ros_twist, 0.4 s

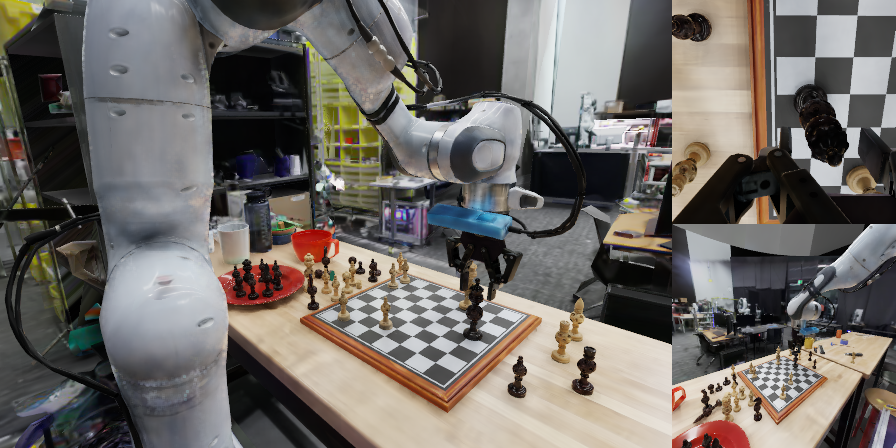R 527 -94 118, -2 2 -100, 0 100 2, 49. Camera -100 -405 431, 64 73 -26, 75 -66 -3

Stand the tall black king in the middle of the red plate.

twist: {linear: {x: -0.001, y: 0.000, z: -0.022}, angular: {x: 0.01, y: 0.00, z: -0.01}}
gripper: {position: 0.049}
